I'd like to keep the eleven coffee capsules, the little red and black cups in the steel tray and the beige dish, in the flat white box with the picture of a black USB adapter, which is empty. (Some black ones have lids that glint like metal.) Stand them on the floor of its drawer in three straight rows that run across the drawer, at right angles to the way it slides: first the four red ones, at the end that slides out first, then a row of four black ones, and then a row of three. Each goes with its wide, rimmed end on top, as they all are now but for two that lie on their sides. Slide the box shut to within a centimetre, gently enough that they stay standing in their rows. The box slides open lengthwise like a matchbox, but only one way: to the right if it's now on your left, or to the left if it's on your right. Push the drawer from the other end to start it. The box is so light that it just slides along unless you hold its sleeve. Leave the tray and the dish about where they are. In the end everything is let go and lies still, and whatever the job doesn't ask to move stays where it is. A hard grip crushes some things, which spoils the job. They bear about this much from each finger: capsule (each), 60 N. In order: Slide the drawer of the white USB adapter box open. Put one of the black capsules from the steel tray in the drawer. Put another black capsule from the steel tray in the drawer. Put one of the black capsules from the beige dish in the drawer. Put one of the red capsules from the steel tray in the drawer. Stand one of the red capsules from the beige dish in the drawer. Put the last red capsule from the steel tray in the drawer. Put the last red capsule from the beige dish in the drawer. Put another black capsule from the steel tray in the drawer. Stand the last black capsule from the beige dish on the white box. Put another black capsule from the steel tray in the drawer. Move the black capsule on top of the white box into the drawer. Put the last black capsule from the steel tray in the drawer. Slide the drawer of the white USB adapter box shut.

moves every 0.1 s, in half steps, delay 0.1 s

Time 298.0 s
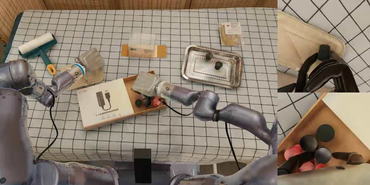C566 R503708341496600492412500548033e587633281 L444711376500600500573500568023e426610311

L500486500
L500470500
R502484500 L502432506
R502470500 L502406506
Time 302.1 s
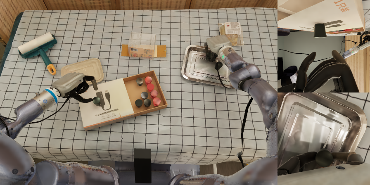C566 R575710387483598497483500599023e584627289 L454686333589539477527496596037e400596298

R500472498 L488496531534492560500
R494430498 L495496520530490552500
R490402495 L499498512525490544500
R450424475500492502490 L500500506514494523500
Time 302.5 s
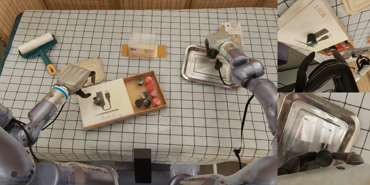C566 R573700387483598497483500599023e588629284 L452686339563577494528485595039e403596301

R412466450500482498490
R388494437498474500490e500528466
R386498437498468500490
R386502437498462500490
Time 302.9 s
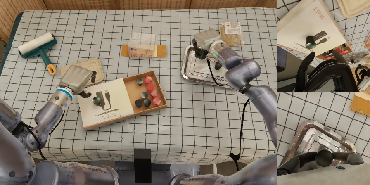C566 R556692378484599495469500595023e590633277 L452686339559581498527483595039e405600302

R381504436498460502490
R384500438500460502490
R384500438500458502490
R382498438498458502490
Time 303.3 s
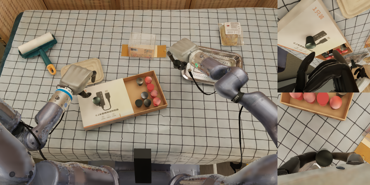C566 R529692363487599490440500580023e591631278 L452686339559581498527483595039e405600302

R384498438498458502490
R390498439498462502490
R396500443498466500490
R423500459500470500490
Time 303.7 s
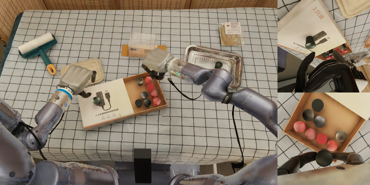C566 R507691352490599486421500561023e590626285 L452686339559581498527483595039e405600302

R448502469498474502490e491444553
R483504487498486500490e498456534
R498502496
R500502496
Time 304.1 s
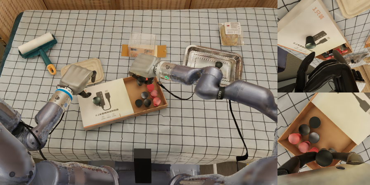C566 R500691349491599485414500551023e588620291 L452686339559581498527483595039e405600302

hold
hold
hold
hold
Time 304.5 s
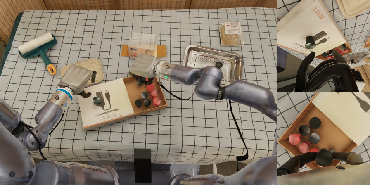C566 R500692348491598485414500551023e588620292 L452686339559581498527483595039e405600302

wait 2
R500512500 L507500485
R498524500500496500490 L512500471
R496546500e480484523 L517522457
R496558502500496500490 L519540453
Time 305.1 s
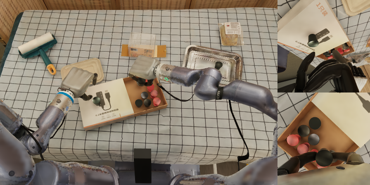C566 R500695348490598484414500550023e586620293 L454686336559581498527482595039e405603302

R502558500504492496490 L514552467
R498546496 L505554488
R498534498 L502544496
R498526498 L504534494
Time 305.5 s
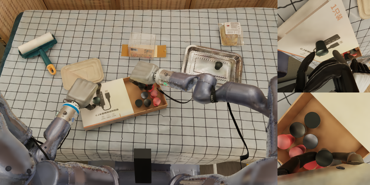C566 R500706348492598484412501548023e581620296 L456697331559581499527482595039e407614298

R498512500500500500522 L502518496498500498460
R498504498500500500522 L500506496498500498460
R498502498500500502517 L500502498500500500481
R498502498500500500505 L498500500500500500481
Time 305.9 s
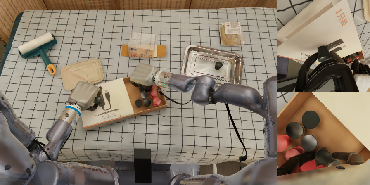C566 R500708348492598484412500548032e580621296 L456699330559581498527483595023e408616298

L500500500500500500481
Re498494506
Re498494506
R500484500 L500486498
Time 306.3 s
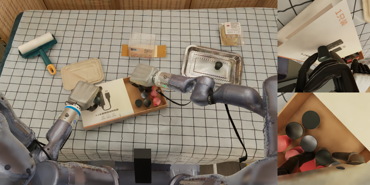C566 R500708348492598485412501548033e580621296 L456699330559581498527482595023e408616298

R502470502 L500474498
R506442504 L505446516
R508420503 L512424525
R550436523498516504510 L530456556502494500490
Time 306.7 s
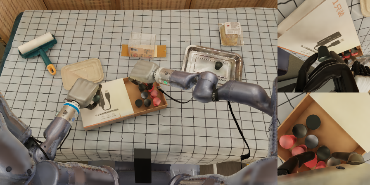C566 R500699348492598484412500548033e585618295 L457692331559581497527483595023e407612300

R591466538494530506510 L541502579502488500490
R617496544490546507506 L540516559500488500490
R611502547491556513500 L526512534498490500490
R613510543489562515500 L513508513
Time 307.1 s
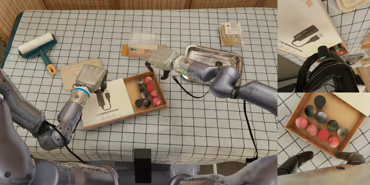C566 R518692357482597485428497569039e594621285 L464690343559581503520482596023e413609305

R611508543489564515500 L504502504
R601508537489562515500
R590508534491560515500
R558508524493550513500
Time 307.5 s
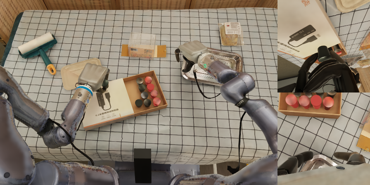C566 R542693367465593491470497595039e590637270 L464691344559581503518483597023e414610306

R531508512493540511500
R502504500494516506500e478512499
R488502497e506496506
R482500495498492498500
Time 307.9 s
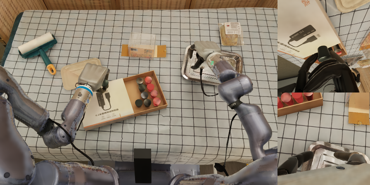C566 R551694371457590498496500600039e581644266 L464691344559581503518483597023e414610306

R482500495498492500500
R482502493498492500500
R482502493500494500500
R486500497
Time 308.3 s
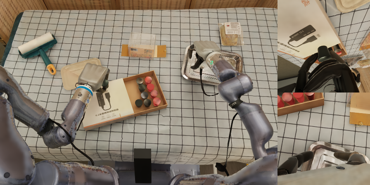C566 R550694370458591497494500600039e582644267 L464691344559581503518483597023e414610306

R492500499
hold
hold
hold
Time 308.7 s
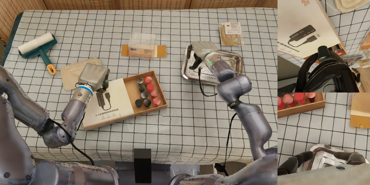C566 R549694370458591497493500600039e582643267 L465691344559581503518483597023e415610306

hold
R516500503500496498500 L516500503500498500490
R534500506500494496500 L533500508500496500490
R579500513500494494500 L571498515502494498490
R607500517501492492500 L596500520502494498490
R628500522501494492500 L609508517500496496490
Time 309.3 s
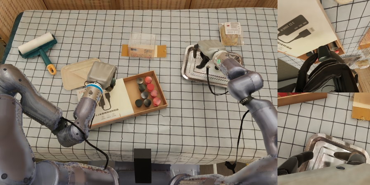C566 R560694372462592495487500599039e591636269 L474691347558581505516482597023e422614307

R620502520502494494500e582358557 L600516519500494498490
R577498515e549394545 L557512508
R557520508501498492500 L524532498
R535546508 L506558502
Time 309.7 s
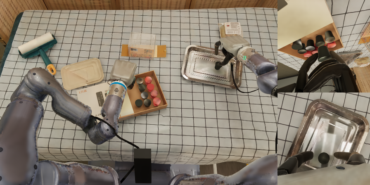C566 R580696375465593494485500599039e602616279 L490694351559580508512481597023e436622308

R528558504e464486557 L508564495
R512558503502494494500 L504558496
R494550498 L500542498
R498538496 L500532496
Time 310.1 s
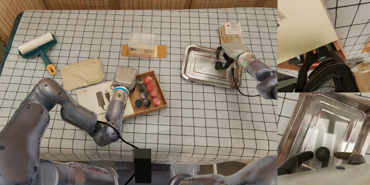C566 R584707376465594494485500599039e597614287 L491705351559580507512482598023e439627305

R498518500500500500460 L500516498500502500522
R496508498500500500460 L500506496498502500522
R498500500500500500482 L500500498500500500516
R498502500500500500482
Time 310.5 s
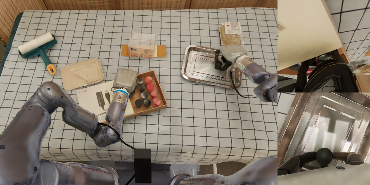C566 R584710376466594494484500599024e594617288 L491708350559581506514482598032e440628304

R500502500500500500482
hold
hold
R498486498 L498484500
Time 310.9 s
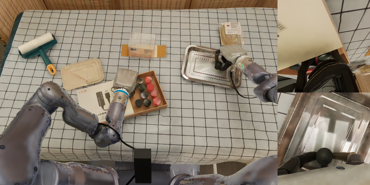C566 R584710376466594494484500599024e595617288 L491708350559581507513482598032e440628304

R498470500 L500470500
R500432500 L496440502
R500406496 L492416501
R458422471500492504490 L449430483498496500500
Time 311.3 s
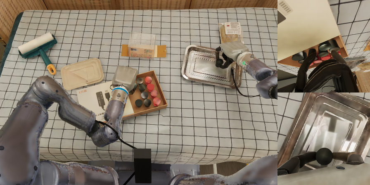C566 R583701375468595494482500598024e600612284 L491700349559581506514483598032e437624306

R424454443498482504490 L409458462496492500500
R401478426497472508490 L384484450494486502500
R405486430500464504490 L384494448494486502500
R407494426500456500490 L384500446492484503500
